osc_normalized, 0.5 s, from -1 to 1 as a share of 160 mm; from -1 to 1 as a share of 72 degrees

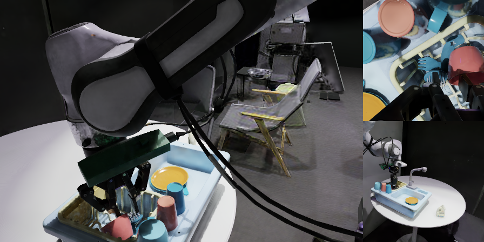R 638 154 102, -13 -8 -99, 50 86 -13, 28. Camera 344 479 497, 42 -80 -43, -89 -46 0

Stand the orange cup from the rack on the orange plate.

[-0.008, 0.004, -0.008, 0.001, 0.002, -0.002, 0.33]
